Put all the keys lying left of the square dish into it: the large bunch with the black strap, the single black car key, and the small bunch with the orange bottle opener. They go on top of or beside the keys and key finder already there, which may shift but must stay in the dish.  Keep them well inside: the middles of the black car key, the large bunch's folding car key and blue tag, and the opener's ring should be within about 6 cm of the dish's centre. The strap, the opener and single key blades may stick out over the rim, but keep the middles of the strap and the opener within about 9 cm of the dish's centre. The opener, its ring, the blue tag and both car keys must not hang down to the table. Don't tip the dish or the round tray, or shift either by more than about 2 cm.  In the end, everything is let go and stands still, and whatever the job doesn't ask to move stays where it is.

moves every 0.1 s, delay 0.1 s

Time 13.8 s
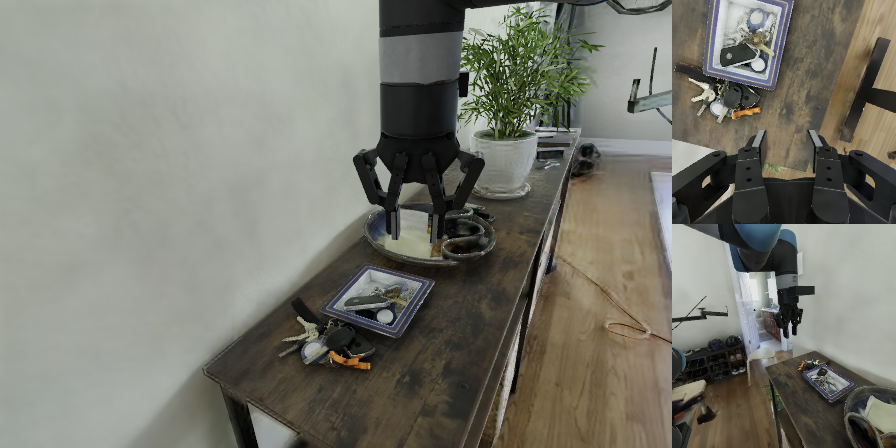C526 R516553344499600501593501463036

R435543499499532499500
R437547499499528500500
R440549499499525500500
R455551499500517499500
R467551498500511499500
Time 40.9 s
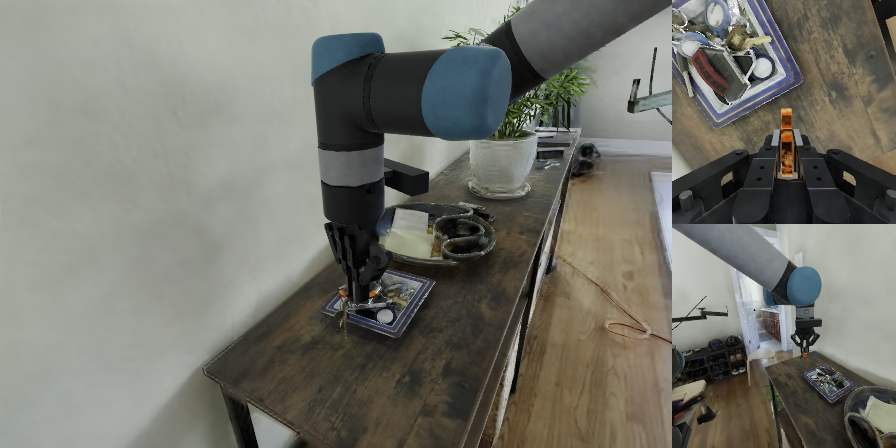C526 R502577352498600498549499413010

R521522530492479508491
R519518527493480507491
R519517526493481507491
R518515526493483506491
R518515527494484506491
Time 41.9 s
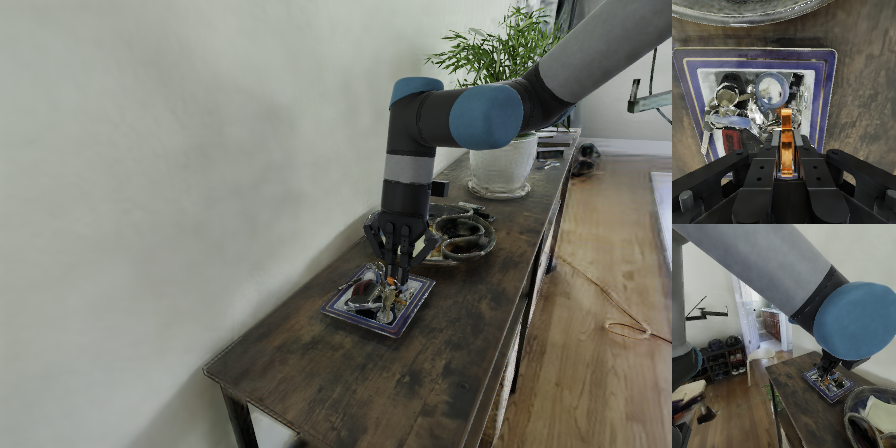C526 R518590377485596477585501447010

R507506511
R504505506
R502503502
R500502500
R500502500
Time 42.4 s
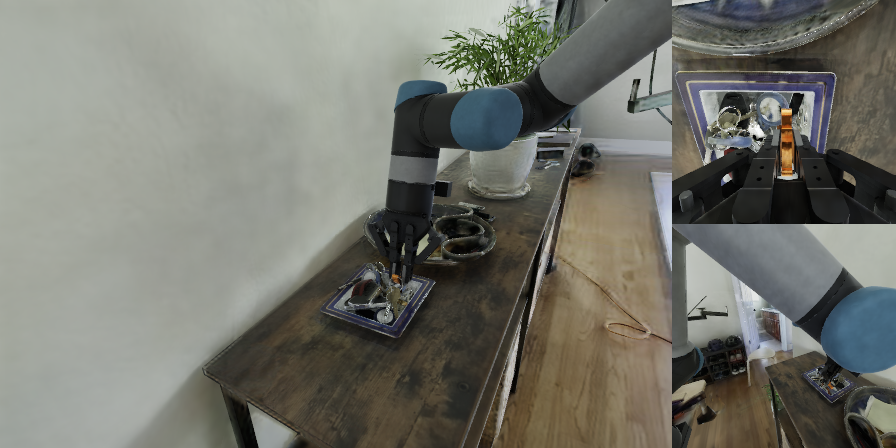C526 R520591380485596477585501447010

R500502500
R501502499
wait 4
R500501500500500500514
R500501500500500500512
R500500500500500500512
hold
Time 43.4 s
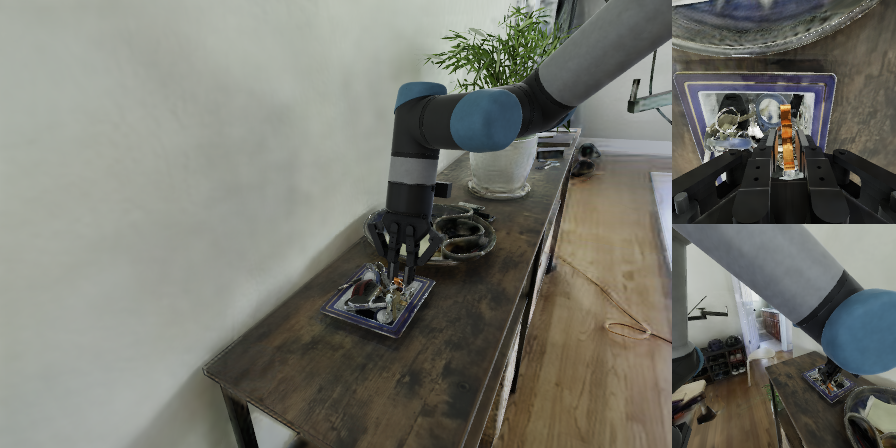C526 R520592380485596477585500447020

hold
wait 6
R500495500
R500490500
R500477500
R499468500
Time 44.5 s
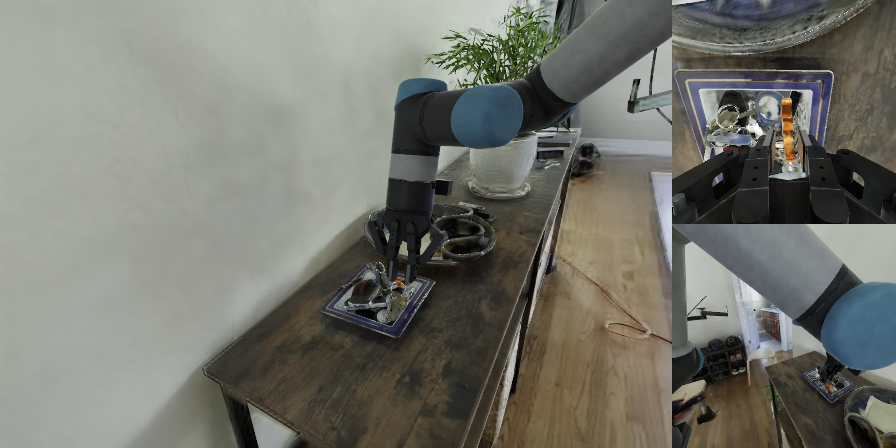C526 R521590380485596477585500447022

R499455500506500496540
R498450499512500492540
R497450497517500489540
R496456495517499490540
R495469495513499493539
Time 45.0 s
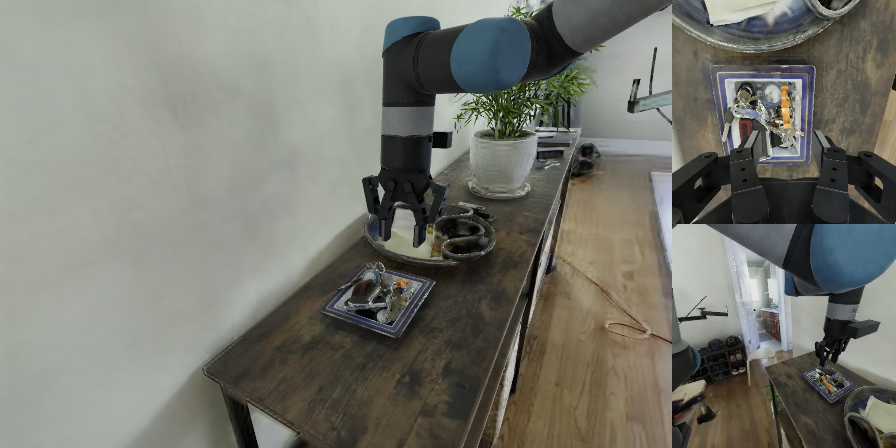C526 R521571380495599490584499446051

R495478496508499496528
R495490497503499498516
R496495497
R496498496
R496499496
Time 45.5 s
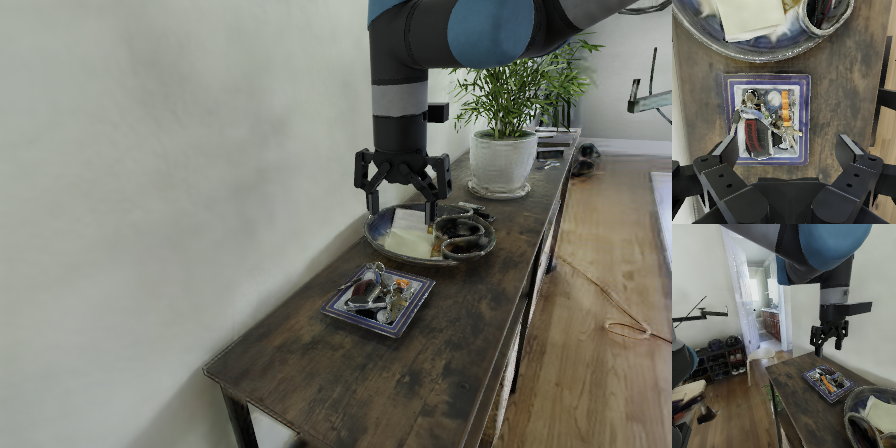C526 R521564380501600500585499447085

R496499496
R496499496
R497499497
R498500499
hold
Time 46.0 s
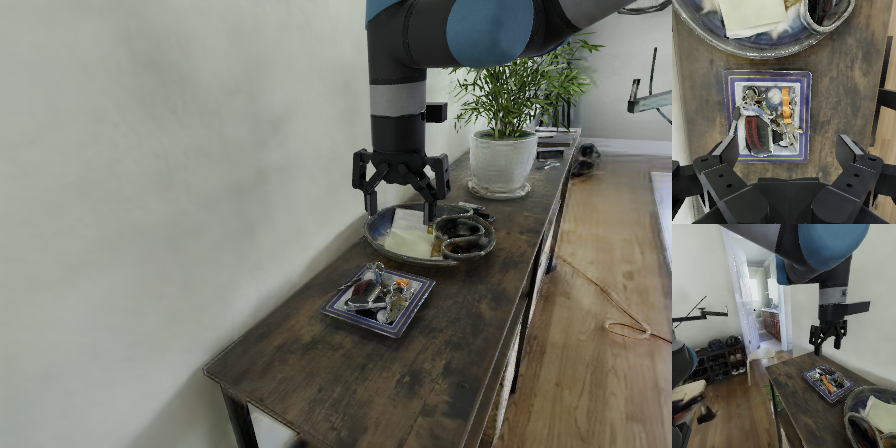C526 R520563379501600500585499447085

hold
hold
hold
hold
hold
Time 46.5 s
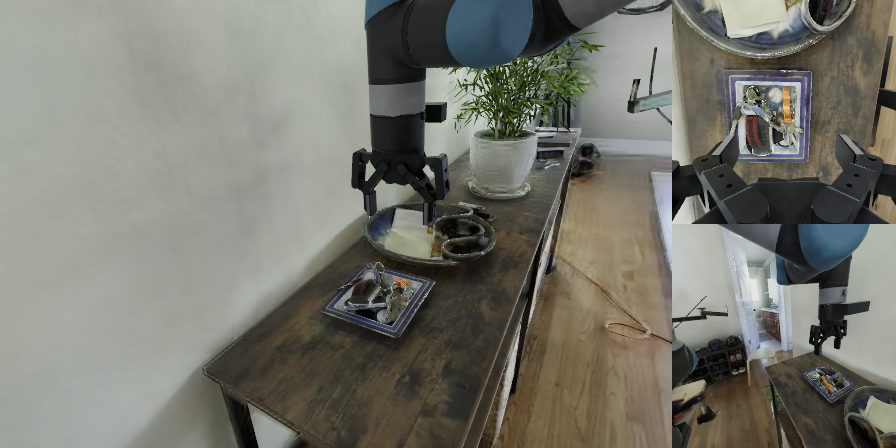C526 R520563379501600500585500447085

hold
hold
hold
hold
hold
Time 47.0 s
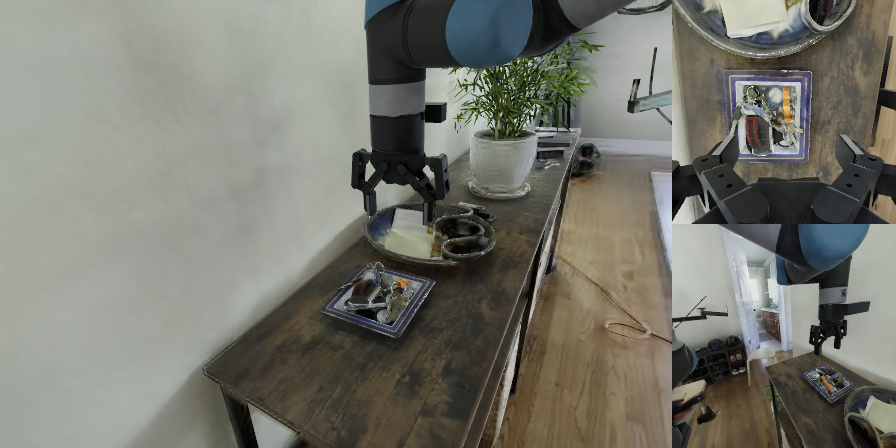C526 R520563379501600500585499447085

hold
hold
hold
hold
hold
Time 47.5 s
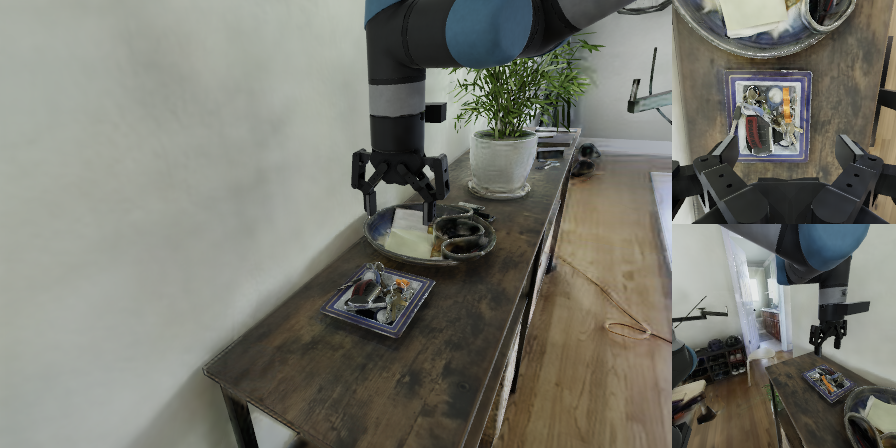C526 R520563379501600500585499447085

done
